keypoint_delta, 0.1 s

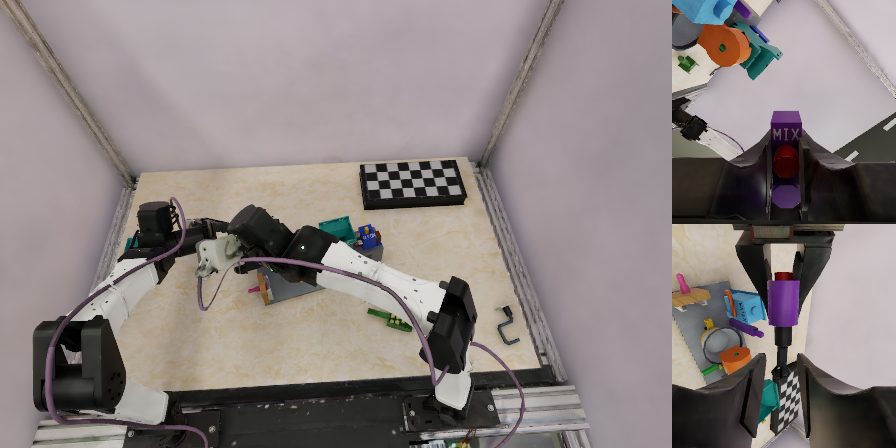R -159 698 444, -53 63 57, -11 -71 69, 34. L -207 738 481, 83 32 46, -11 -72 69, 24. Camera 983, 0 83 56, 100 0 0

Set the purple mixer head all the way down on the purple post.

R499499500498501498498495504 L500500500503517483497483517
